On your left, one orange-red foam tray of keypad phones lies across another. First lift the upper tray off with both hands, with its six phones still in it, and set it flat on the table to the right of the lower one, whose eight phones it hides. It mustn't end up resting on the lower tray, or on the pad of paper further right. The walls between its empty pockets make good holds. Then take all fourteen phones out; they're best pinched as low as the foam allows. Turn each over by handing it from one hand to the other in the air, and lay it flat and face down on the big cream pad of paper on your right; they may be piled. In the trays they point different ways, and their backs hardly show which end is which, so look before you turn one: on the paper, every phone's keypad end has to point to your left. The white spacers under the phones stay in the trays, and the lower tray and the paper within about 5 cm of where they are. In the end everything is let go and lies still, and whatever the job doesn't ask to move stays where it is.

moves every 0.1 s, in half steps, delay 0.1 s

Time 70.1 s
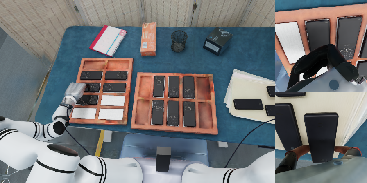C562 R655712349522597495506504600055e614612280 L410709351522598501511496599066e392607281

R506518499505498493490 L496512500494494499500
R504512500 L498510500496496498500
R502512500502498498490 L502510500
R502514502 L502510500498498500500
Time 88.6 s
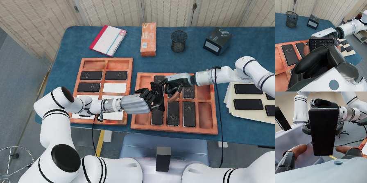C562 R509671328433494426431543559066e599618296 L503663329572544554570457443054e425625309

R491496495498500502490 L508498503
R493496495500500502490 L507500505
R496498496500500500469 L504498504
R498498498500500500472
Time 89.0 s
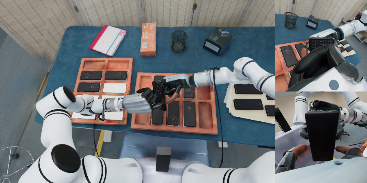C562 R508671327433493426431542559055e599618296 L505663330572543554569457442054e426625309

R500498498500500500484
R500500498500500500484
R500500500500500500484
hold
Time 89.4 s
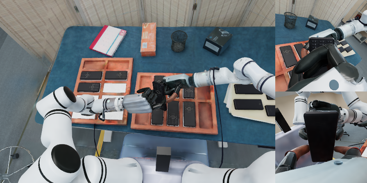C562 R508671327433493426431542559055e599618295 L505663329572543554569456442054e426625309

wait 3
L500500500500502500525
L500500500500502500525
L500500500500500500512
hold
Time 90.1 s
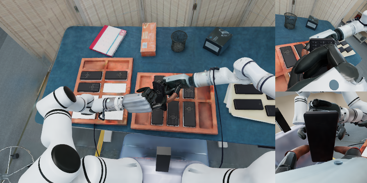C562 R508671327433494426431542559055e599618295 L505663330573543554569457442066e426625309

hold
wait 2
R507502505 L493498495
R515504511 L489496491
R536510515502502496490 L473498489496494500500
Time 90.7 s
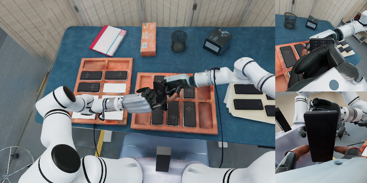C562 R510672328433494426431543559055e600618295 L504663329572543554569457442066e425625309

R552514513505506491490 L458498486494490501500
R565518510507508487490 L449508497490486501500
R571518505507508485490 L449516509488484501500
R569516503507508485490 L451518513488484499500
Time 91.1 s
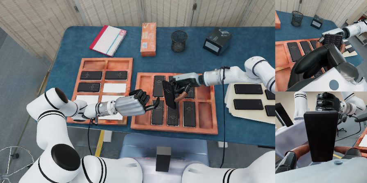C562 R521674329430502429437545563055e604615292 L495664328567547557574454451066e419624306

R571518503507510485490 L451518517488482499500e465514467
R570518501507510485490 L452520521488482499500e466514465
R570518499506508483490 L454522521490482501500
R568516499508508481490 L456522520488478501500
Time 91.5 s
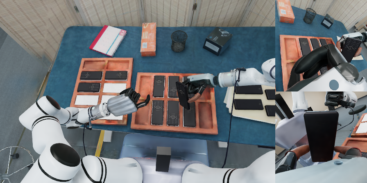C562 R535678330427513433446548569055e611610285 L485668332560552561579450465066e413626300

R568516499510510477490 L456522522484476500500
R570516499512512475490 L454522523482474500500
R570516499512510475490 L454522523484474500500
R570518499510510475490 L454524523484474498500
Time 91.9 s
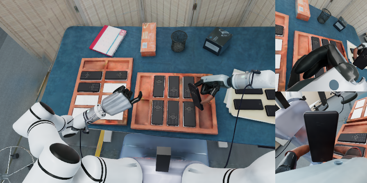C562 R549681329426530440459551576055e616602279 L476672337549559564583447485066e409627295

R570518501510508475490 L454524523482474498500
R570516499510508475490 L456522522482474498500
R570516499510508475490 L454522523482472500500
R570516499510506475490 L454522523482472500500
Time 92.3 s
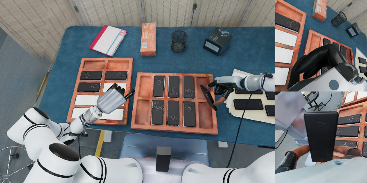C562 R564685329429547447473552581055e619594274 L467677342538567564583445508066e405627291

R570516501510506475490 L454522523484474498500
R570516501510506475490 L454522523484474498500
R570516499509506473490 L454524521482474498500
R570516499509504473490 L454522523482474496500
